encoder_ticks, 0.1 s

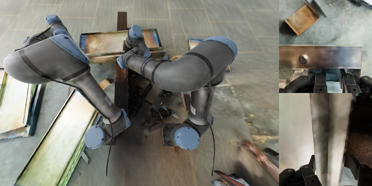R joints -52 -125 -89 -29 97 116, 671 156 294, 28 39 -88, -92 -16 -36, 56. L joints -55 -129 -73 -77 95 204, 632 562 260, -17 -1 -99, -17 99 2, 21. Camera 65 13 948, 33 0 -94, 1 -100 1
1459,626,1040,1719,3155,3370,56,1421,581,1221,1172,3133,4365,21

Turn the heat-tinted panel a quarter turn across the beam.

1471,642,1002,1735,3151,3395,56,1426,591,1201,1185,3135,4385,21
